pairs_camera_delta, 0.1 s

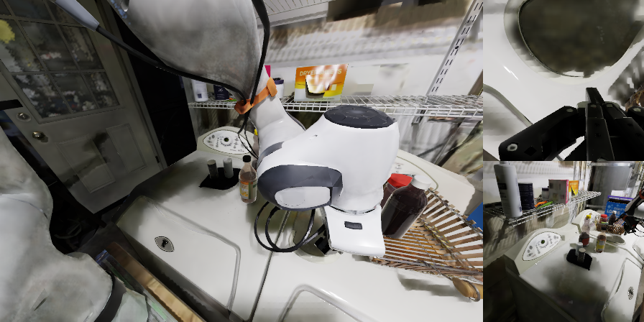R 235 210 372, 28 77 57, 86 -47 21, 0. Camera 441, -6 -86 -51

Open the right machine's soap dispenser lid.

position x=-1 y=+1 z=+0 rotation rx=+0.1 ry=-0.2 rz=+0.3 grip=+1
